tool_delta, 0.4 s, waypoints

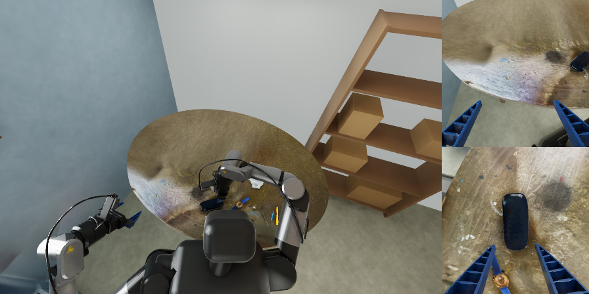R -19 927 432, -24 97 -8, -29 1 96, 59. L -412 827 321, 32 60 74, 92 -2 -39, 101. Camera 1039, 0 77 64, 100 0 0

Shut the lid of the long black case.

done
